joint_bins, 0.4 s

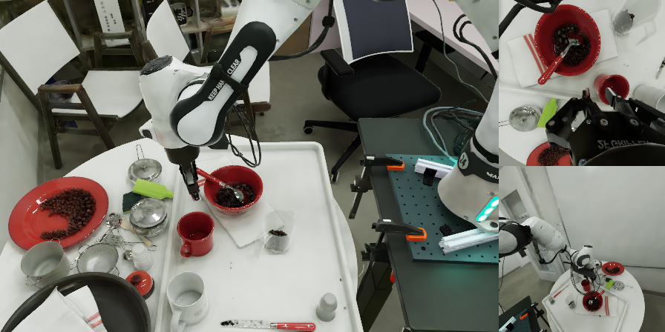R joints -15 50 10 -96 -5 138 -21, 624 -53 140, -13 9 -99, -29 95 12, 36. Camera 461 573 875, 3 -70 -71, -100 -5 0

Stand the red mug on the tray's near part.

128 128 133 125 125 133 112 110
